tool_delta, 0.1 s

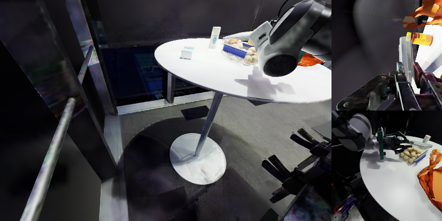R 449 93 661, 40 -9 91, 17 98 2, 19. Camera 226, 3 64 77, 100 -4 0

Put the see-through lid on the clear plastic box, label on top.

R505504501497501502481
